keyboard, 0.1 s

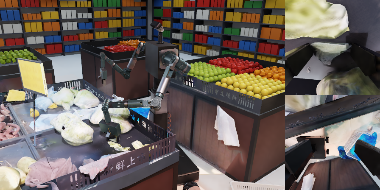R -392 760 2420, -2 100 2, -32 -3 95, 80. L -214 936 1620, 13 96 24, -87 0 49, 71. Base. Camera 950, 0 34 94, 100 0 0

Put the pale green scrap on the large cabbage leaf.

L> r9 s2 x3
